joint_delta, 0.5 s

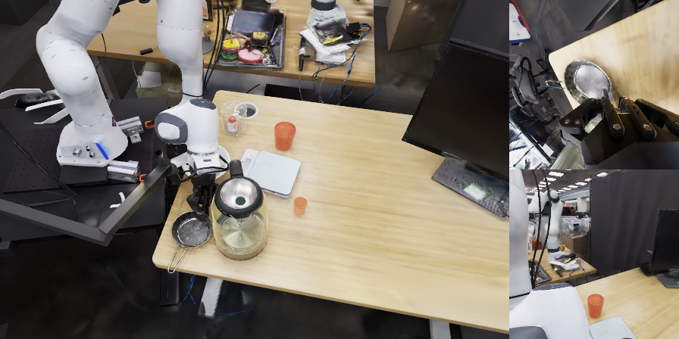R joints 25 42 -43 -154 19 186 6, 307 -295 22, -11 -49 -87, 55 69 -46, 19. Camera 382 -863 974, 8 60 -79, 99 -13 1

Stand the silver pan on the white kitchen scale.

R503492497495499498497501
